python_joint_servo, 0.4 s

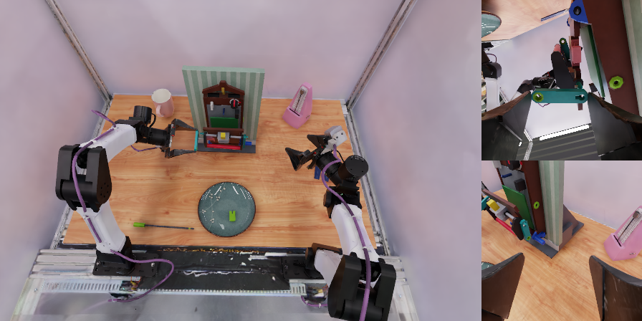R joints -11 60 28 37 -48 4, 335 -245 255, 80 59 4, 59 -80 0, 85. L joints -4 110 76 -31 60 -94, 390 112 174, 14 -88 -45, 93 -4 37, 74. Camera -120 -49 917, 50 -1 -86, 1 -100 2
right.servo_j([-0.189, 1.043, 0.489, 0.640, -0.832, 0.065])
right.gripper.move(0.085)
left.servo_j([-0.070, 1.921, 1.330, -0.537, 1.049, -1.636])
left.gripper.move(0.074)

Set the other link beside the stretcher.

right.gripper.move(0.086)
left.servo_j([-0.072, 1.953, 1.355, -0.555, 1.050, -1.621])
left.gripper.move(0.033)
